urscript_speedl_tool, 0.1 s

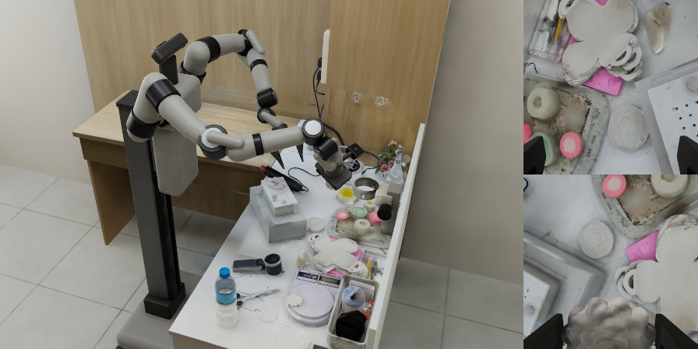R 229 987 1406, 15 84 52, 63 33 -71, 47. L 107 1033 1585, 34 71 -62, -91 42 -1, 68. Camera 1310, 0 56 83, 100 0 0

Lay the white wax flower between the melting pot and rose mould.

speedl(in_tool([0.000, 0.000, 0.000, 0.00, 0.00, 0.00]), a=5) # right
rq_move(138) # right
speedl(in_tool([0.226, -0.046, 0.150, 0.24, 0.53, 0.07]), a=5) # left
rq_move(63) # left
